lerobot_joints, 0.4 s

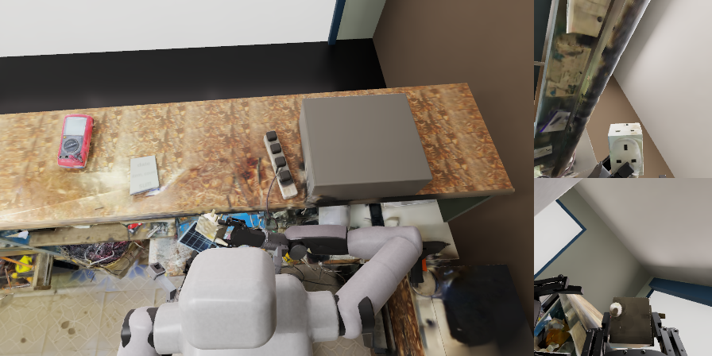R joints 57 50 -106 -120 -13 -34 -44, 234 76 382, 11 85 51, 64 -45 62, 48. L joints 68 19 1 -128 -91 25 -67, 188 127 337, 67 -45 58, -39 46 80, 70. Camera -4 -44 1218, 42 -2 -91, -7 -100 0
{"right_j1.pos": 57.2, "right_j2.pos": 49.8, "right_j3.pos": -106.4, "right_j4.pos": -119.7, "right_j5.pos": -12.7, "right_j6.pos": -34.1, "right_j7.pos": -44.2, "right_grip.pos": 69, "left_j1.pos": 67.6, "left_j2.pos": 18.6, "left_j3.pos": 1.2, "left_j4.pos": -127.6, "left_j5.pos": -90.8, "left_j6.pos": 25.4, "left_j7.pos": -67.2, "left_grip.pos": 100}

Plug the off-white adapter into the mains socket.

{"right_j1.pos": 57.2, "right_j2.pos": 49.8, "right_j3.pos": -106.4, "right_j4.pos": -119.7, "right_j5.pos": -12.7, "right_j6.pos": -34.1, "right_j7.pos": -44.2, "right_grip.pos": 6, "left_j1.pos": 63.6, "left_j2.pos": 16.4, "left_j3.pos": 4.0, "left_j4.pos": -133.1, "left_j5.pos": -93.4, "left_j6.pos": 25.4, "left_j7.pos": -56.4, "left_grip.pos": 100}
